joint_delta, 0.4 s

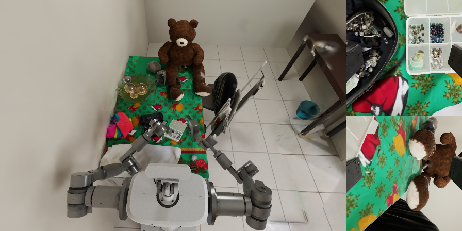R joints 138 -76 -140 -78 7 39 -52, 689 -118 102, 88 33 -34, 32 13 94, 94. L joints -120 -109 133 -81 2 93 -22, 608 73 78, 37 -17 -91, -42 -91 0, 94. Camera -150 -16 1395, 57 2 -82, 5 -100 2

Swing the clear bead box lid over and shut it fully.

R494498504504491498503500 L490532542506461474465490
